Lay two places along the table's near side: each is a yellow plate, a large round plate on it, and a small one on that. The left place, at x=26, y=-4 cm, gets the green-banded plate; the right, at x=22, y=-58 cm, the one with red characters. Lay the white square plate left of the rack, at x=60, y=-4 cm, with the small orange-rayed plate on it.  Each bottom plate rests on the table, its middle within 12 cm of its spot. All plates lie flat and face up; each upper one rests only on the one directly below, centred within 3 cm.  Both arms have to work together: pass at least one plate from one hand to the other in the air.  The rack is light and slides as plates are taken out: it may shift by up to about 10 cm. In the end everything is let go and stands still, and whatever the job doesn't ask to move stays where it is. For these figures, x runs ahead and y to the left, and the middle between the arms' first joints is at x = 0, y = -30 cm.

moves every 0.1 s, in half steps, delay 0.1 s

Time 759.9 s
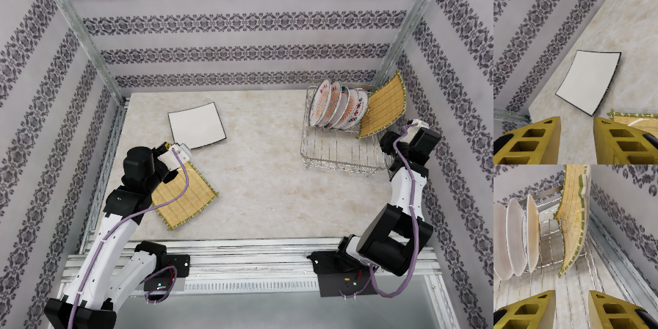C560 R616686384518547587589530466023 L444674362520545587563562453023

R547518559523526506500
R546518553517524505500
R540512541512522502500
R537506535510520502500
R531492522510518500500
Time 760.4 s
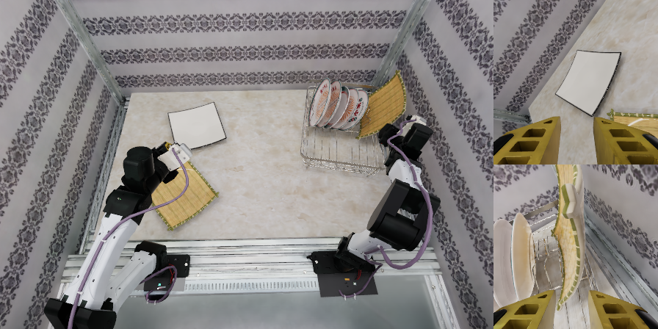C560 R620691395520540589586536464023 L444674362520545587563562453023

R527490509508518499500
R524494502506516501500
R522498500504516501500
R522500500504516501500
R521502497502516500500
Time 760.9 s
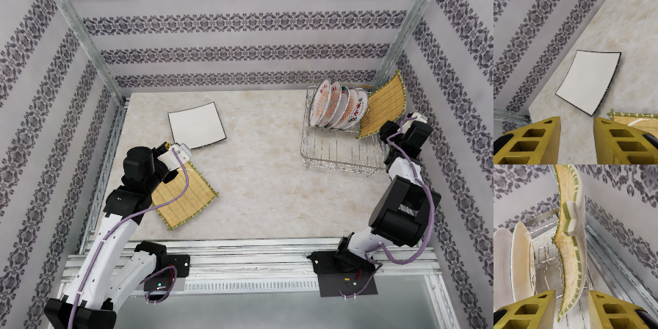C560 R621690397522537590586536464023 L444674362520545587563562453023

R519504497502514502500
R513506496500510502500
R507508497500506502500
R502508498
R500506498
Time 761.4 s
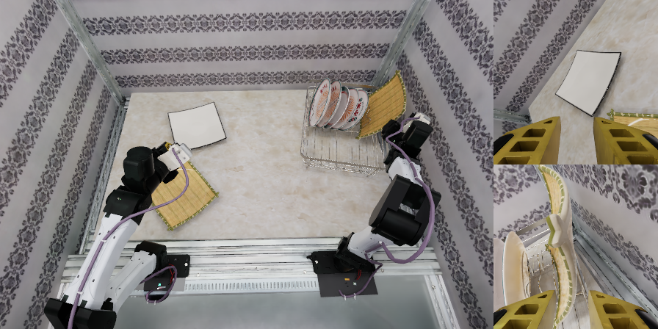C560 R624689397527536589583537459023 L444674362520545587563562453023

R496508497
R496506497
R496506497
R496506497
R496506497
R496506497
R496506497
R496506497
R496514511502500498500
R496518524507500497500
R502518535507500497500
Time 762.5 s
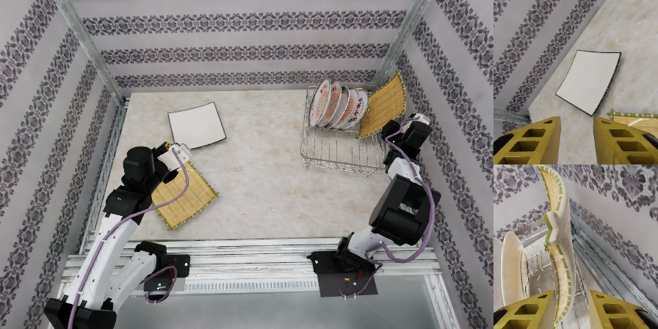C560 R624691398527536589583537459023 L444674362520545587563562453023

R510514536
R514498525505504497500
R516484527507504497500
R517472529509504495500
R519472534511504496500
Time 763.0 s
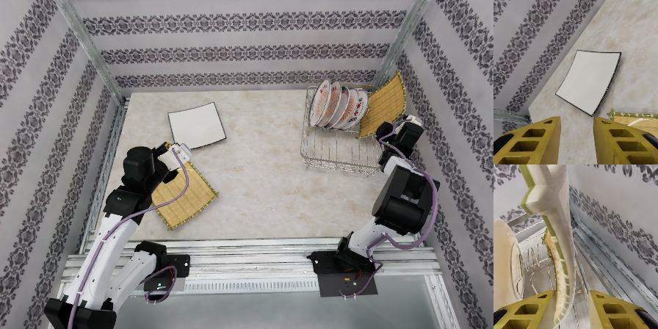C560 R623698402526538589584537460023 L444674362520545587563562453023

R518472527509504495500
R516474525509504495500
R518470527509504495500
R518472527509504495500
R516472525509502497500
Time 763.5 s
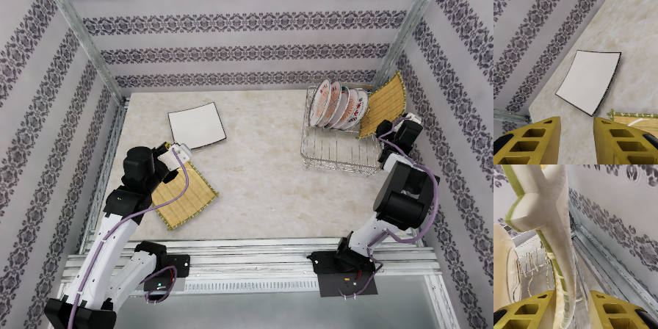C560 R624698405527537589584537459023 L444674362520545587563562453023

R513472520509502497500
R513470518509502497500
R511470518509502497500
R511472516507502497500
R511472516507502497500
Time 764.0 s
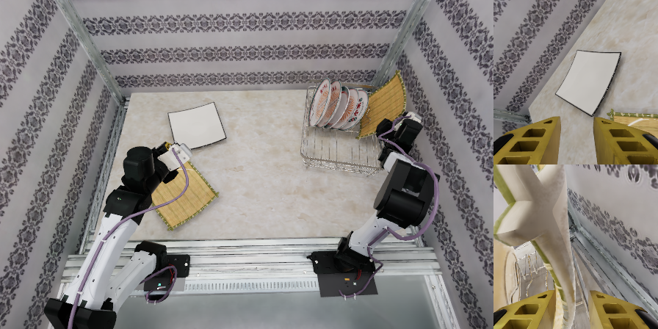C560 R625699406527537589583537459023 L444674362520545587563562453023

R511472516507502497500
R508478512507502497500
R505490505
R506498501500502500477
R506502499500502500477
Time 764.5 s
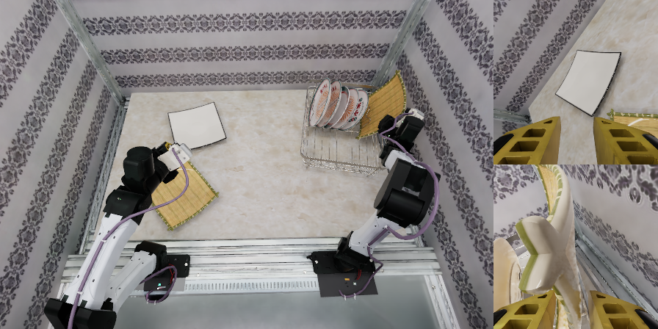C560 R626695408528534590584537460016 L444674362520545587563562453023

R504500499500500500493
R504500499502500502493
R504500499502500502493
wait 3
R501472504506500499493 L506502499500502502519
R505444509513500494493 L513502498502504502519
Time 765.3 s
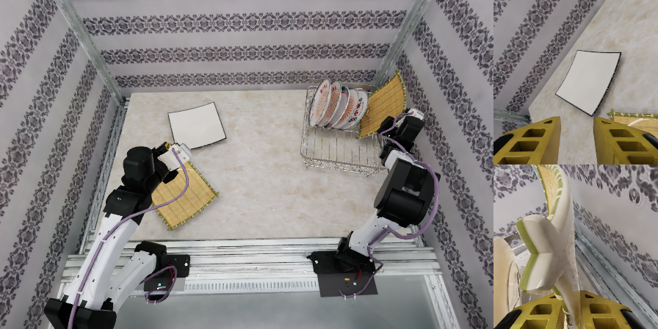C560 R626695408528534590584536460008 L444674362520545587563562453027

R504414511516500489493 L525506496505510505510
R506386511521500485493 L534508494508512510500
R506380511521500483493 L529508497509510508500
R509354508524502478493 L538508494514514511500
R507356507526502478493 L522500500515508509500
